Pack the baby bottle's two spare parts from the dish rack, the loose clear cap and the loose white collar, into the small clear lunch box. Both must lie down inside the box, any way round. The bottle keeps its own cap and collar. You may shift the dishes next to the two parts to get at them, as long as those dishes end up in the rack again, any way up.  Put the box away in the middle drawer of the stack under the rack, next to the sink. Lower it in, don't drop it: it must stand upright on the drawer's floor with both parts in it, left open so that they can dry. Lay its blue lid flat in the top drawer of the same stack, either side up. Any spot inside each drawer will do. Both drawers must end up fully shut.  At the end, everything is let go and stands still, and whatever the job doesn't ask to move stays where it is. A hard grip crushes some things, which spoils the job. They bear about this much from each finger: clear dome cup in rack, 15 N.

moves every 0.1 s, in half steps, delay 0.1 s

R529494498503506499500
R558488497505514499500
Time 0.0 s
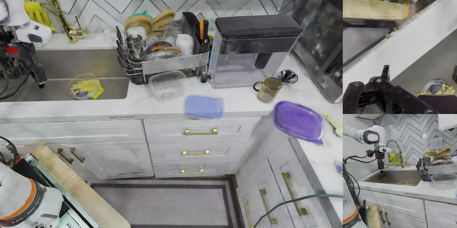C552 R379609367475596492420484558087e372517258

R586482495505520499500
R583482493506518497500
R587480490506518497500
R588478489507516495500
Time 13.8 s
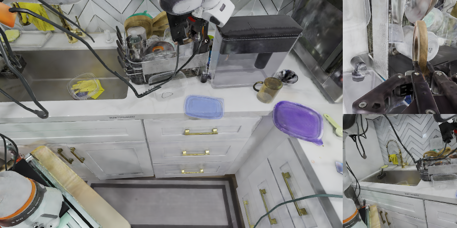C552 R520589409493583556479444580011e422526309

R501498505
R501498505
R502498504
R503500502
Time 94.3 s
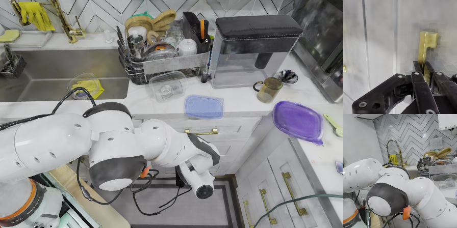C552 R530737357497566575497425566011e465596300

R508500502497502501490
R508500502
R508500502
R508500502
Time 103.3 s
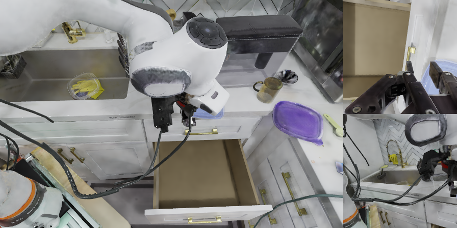C552 R510620341494597524484476596029e406515290

R486478580499486497500
R488482583499486497500
R488484592500484496500
R493488584499486497500
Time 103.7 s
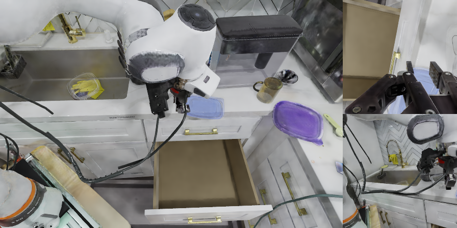C552 R505620351492597523476476594029e406515292

R496490579499488497500
R499490569501490498500
R502488564501490498500
R502486559504492498500
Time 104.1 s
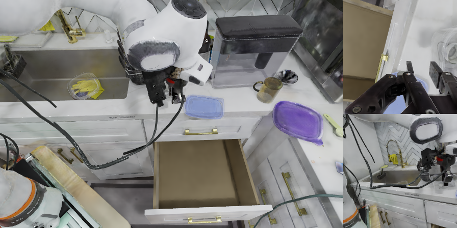C552 R502621359491597521470477593029e406516295

R505484554504492498500
R506484550504494498500
R508484546505494499500
R507486543505494499500
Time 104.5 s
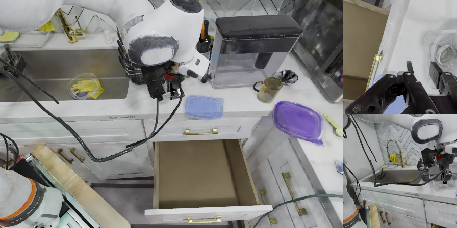C552 R501621364491597520467478592029e407516297

R507486543505494499500
R506486545505494499500
R505484542505496499500
R508484537505496499500
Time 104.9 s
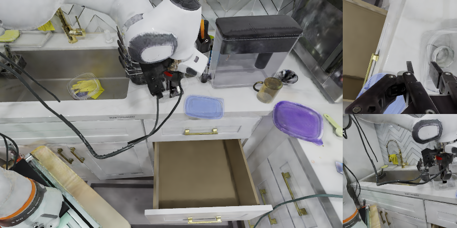C552 R500621366491598520465478591029e407517298

R510484531505498499500
R512484528505498499500
R512484528507498500500
R512484528507498500500
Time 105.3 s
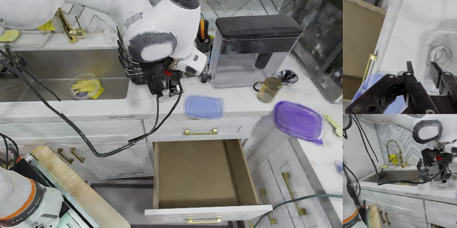C552 R500621367491598520465478591029e407517298

R509486524
R507492516
R505496507
hold
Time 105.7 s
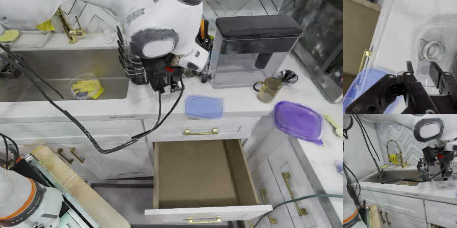C552 R501619370491597523464476590029e408517299

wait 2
R499500495
R499500495
R498500496
hold
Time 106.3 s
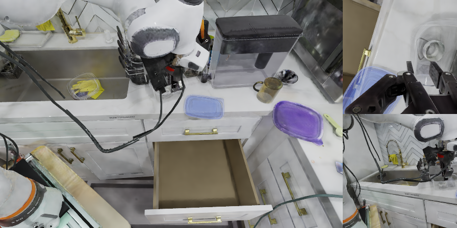C552 R501619370491597523464476590029e408517300

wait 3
R496518502
R494536506
R494552510
R499562513
R503568515
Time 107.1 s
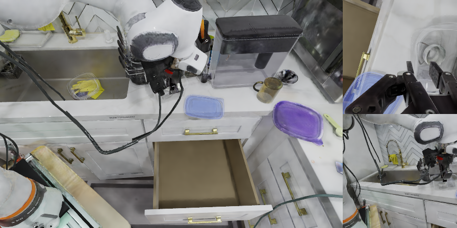C552 R499624371489597523464475590029e409518301

R505568515
R507550511
R510530506
R511514504500500496472
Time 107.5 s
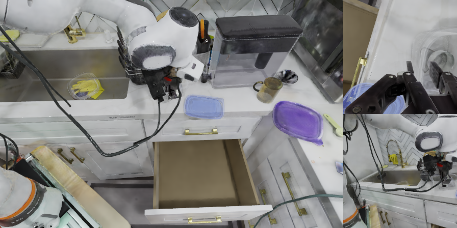C552 R499632373489597522464475590029e410519304

R512504503500500496472
R511502504500500496474
R510502503500500496483
R510502503500500496488
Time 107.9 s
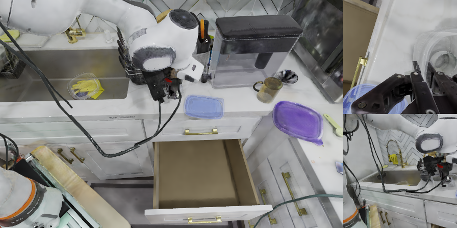C552 R499632373489597522464475590012e411520305

R506502501499500497488
R504502500500500500488
hold
hold
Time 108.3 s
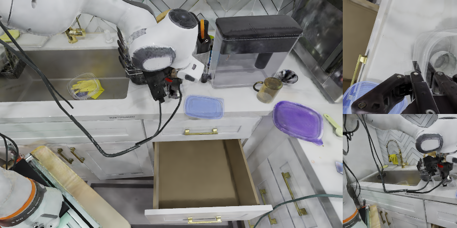C552 R500632373490597523463475590012e411520305

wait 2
R502482497
R502460492
R500440488
R496424484
R491434483
R487448483
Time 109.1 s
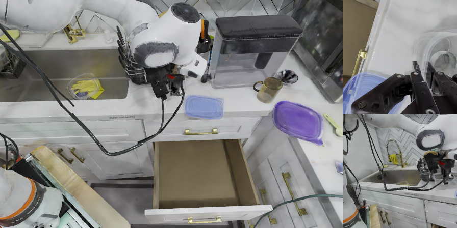C552 R502626373491597524462475589013e410519304

R484466484
R484480484495504501490
R486484485495504501490
R485484486495504501490
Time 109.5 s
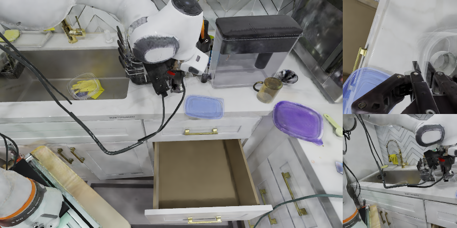C552 R502624372491597523462475589012e409518302

R485484489
R486488492
R489494496
R492500498
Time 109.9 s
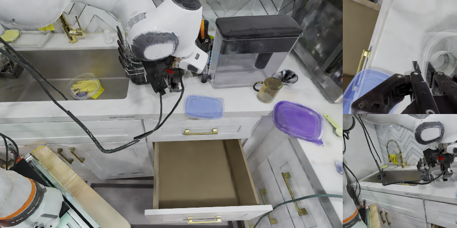C552 R501622371491597522464476590012e409518301

R496504500
hold
R503502502
R506502501
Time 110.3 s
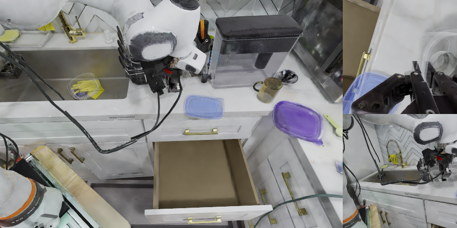C552 R499622371490597522464476590012e408517300

R506500501
R506500501
R505500503
R505500503
R505500503
R505500503
R515498474501504498490
R526498448500510500490
R535496421500514500490
R525496429500512500490
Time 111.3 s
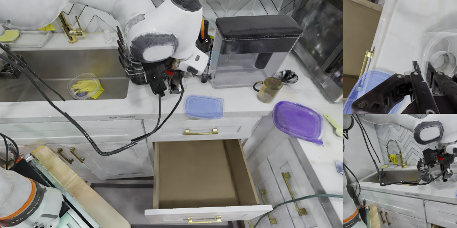C552 R503622366492597522467477591012e408517299

R521494424502512501490
R518494422502512501490
R521492413502514501490
R514494429502510501490
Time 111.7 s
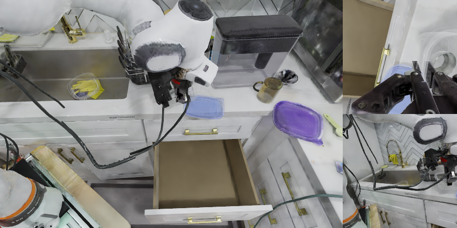C552 R508621355494597522474477594012e408517296

R515494427502512501490
R516492426502512501490
R520492414502512501490
R515494430502510501490
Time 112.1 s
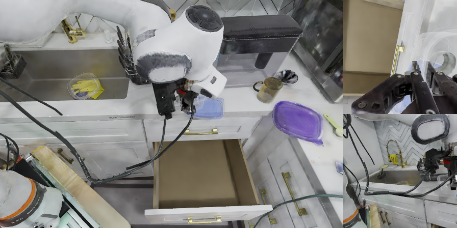C552 R513620344495597522481477595012e408516293

R515494427502510501490
R515496423503510502490
R520496414503512502490
R513496431503508502490
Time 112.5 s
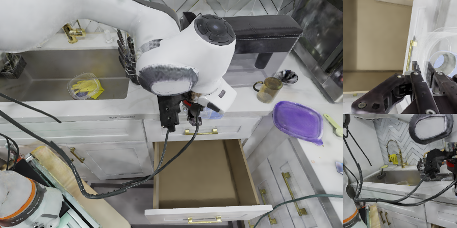C552 R517620333498597523488477597012e409516291

R513512434503508502490
R511526437503508502490
R517540431503510502490
R519566444503508502490
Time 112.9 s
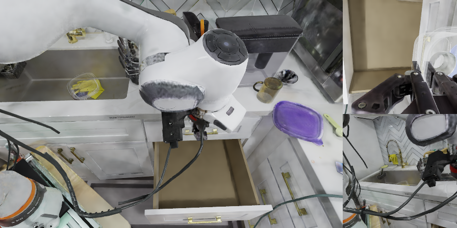C552 R520622323498597522494478597012e410516290

R519586460504506500490
R517602475
R514582487
R512584495
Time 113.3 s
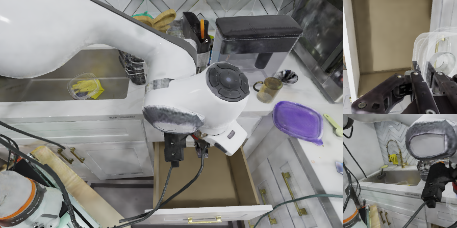C552 R521633317499597523497477597012e414518293

R511586502
R510596506
R507580504
R508586502
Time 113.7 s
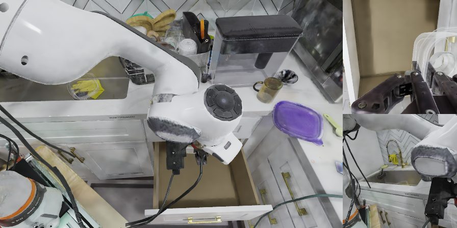C552 R522644317499597523497477597012e419521298

R508588502
R509598505
R508580502
R506586501
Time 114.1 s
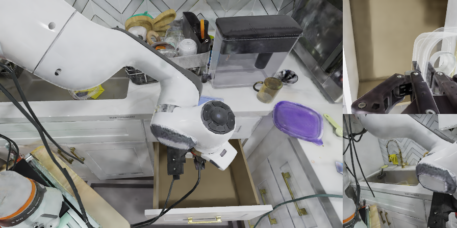C552 R522656318499597523497477597012e425525303

R508590502
R511598504
R512580503
R513586501
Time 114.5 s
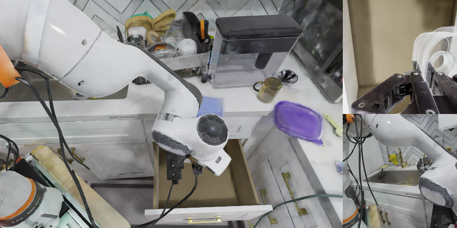C552 R521667318498597522497478597012e430530307

R515590502
R514600504
R515582502
R513588501
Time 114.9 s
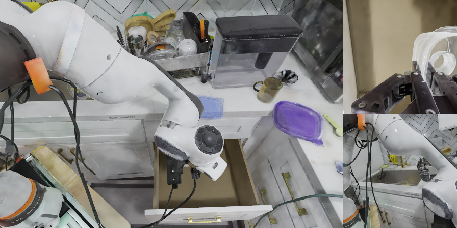C552 R521679318498597522497478597012e436536310

R514592504
R514602504
R512584503
R513590501
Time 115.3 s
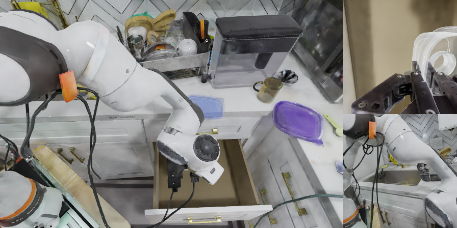C552 R522690318498598522497478597012e441543313

R512594503
R514604504505502499490
R512586503
R511592502
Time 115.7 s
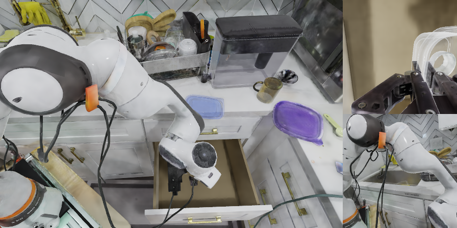C552 R522702318498598522497478598012e447551314

R512596503505502499490
R511606504506502497490
R511588502505502499490
R509592501505502499490
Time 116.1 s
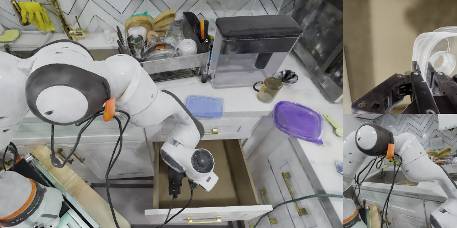C552 R522713319498598522497478598012e452559315

R511596502505502499490
R511606504506502497490
R510588503506502497490
R509594501506502497490
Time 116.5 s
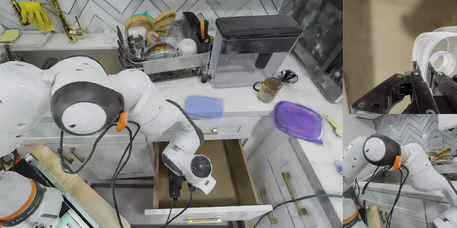C552 R522725319497598521496479598012e456568315

R509598501506502497490
R510608503506504497490
R508590502505504499490
R508588502505504499490
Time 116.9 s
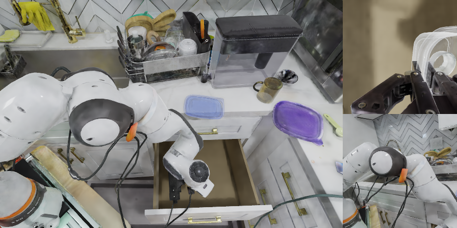C552 R522736319497598521496479598012e459578314

R508582502506504497490
R510576503506504497490
R508564502508504498490
R506558501508504498490
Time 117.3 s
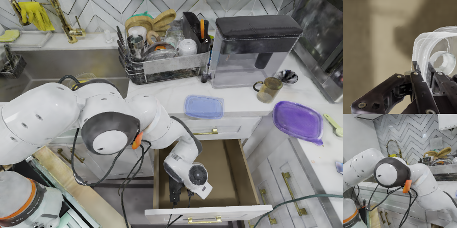C552 R522745319497598521496479598012e460586314

R506550501508504498490
R504546500506504497490
R503538502506504497490
R502536501506504497490
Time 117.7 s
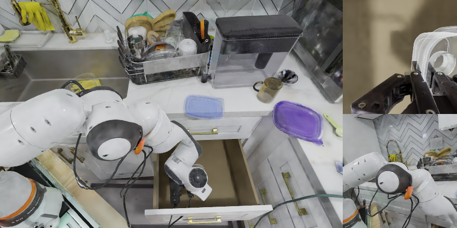C552 R523749319498598521496479598012e461591313

R501534503505504499490
R500534500507504500490
R500536500507504500490
R498534499507504500490
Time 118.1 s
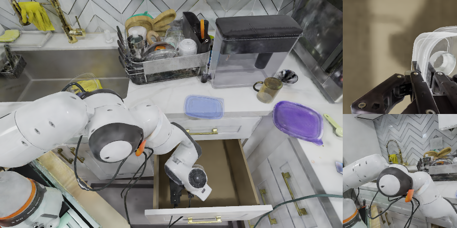C552 R523752319498598521495479598012e461594313

R498528499507506500490
R497522501507506500490
R499518502507506500518
R499516502507504500518
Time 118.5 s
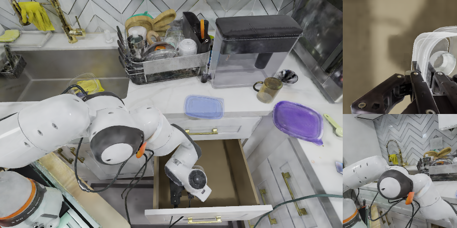C552 R523754319498598521495479598012e461596313

R497516501507504500518
R496514500505504499510
R497512498
R498506499
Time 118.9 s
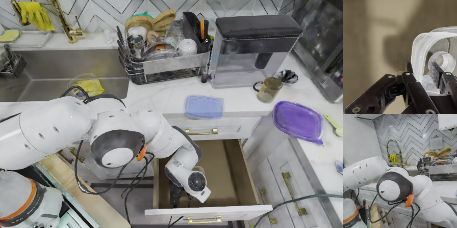C552 R523755319498597524498476597031e462597311

hold
hold
hold
hold
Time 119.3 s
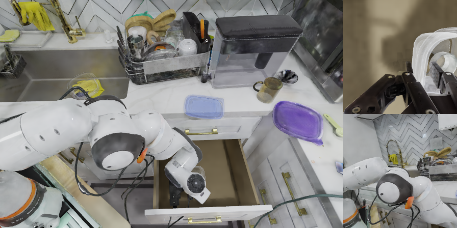C552 R523756319499597525497475597031e462597311

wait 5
R497454489
R499410478
R497368477
R492334482
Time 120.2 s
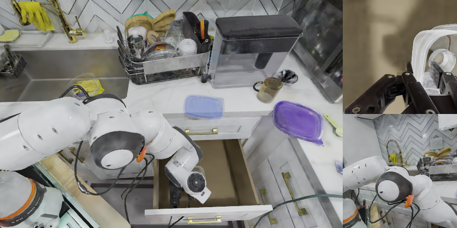C552 R525750318501597524497476597031e461591311

R485320486
R472362493500498507500
R463364492499498509500
R462366478497498510500
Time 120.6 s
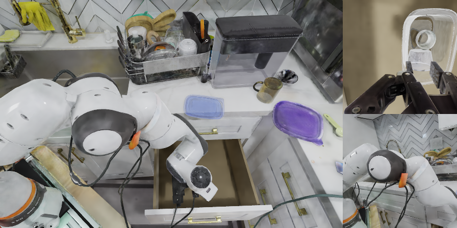C552 R528729317503597524497476597031e459574311

R465354465494498510500
R470342452492500509500
R472336444492502509500
R472362433492504509488
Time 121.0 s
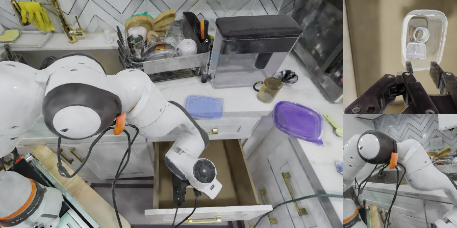C552 R528711311503598520495480598031e454560311

R471392423494504510488
R471420416497502510489
R475450409497502510487
R479470405499502509488
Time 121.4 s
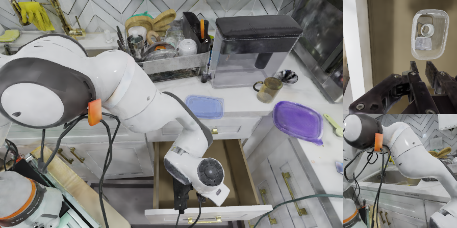C552 R528698300503599517496483599018e449550308

R486482401500500507489
R486486429502498508500
R490488427502498508494
R493488424503498506495
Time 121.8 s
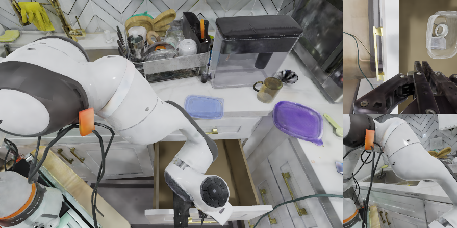C552 R528697287502599516498484599005e450549303

R498488413503498506495
R498488432503496506500
R503508432506496506500
R507530437506496506500
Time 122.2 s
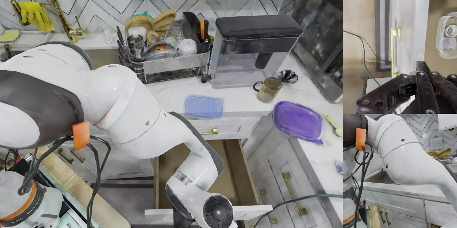C552 R528696276501599517498483599000e452549299

R509542441506496506500
R510568464509498505500
R511586493513498505500
R513600514516500505500
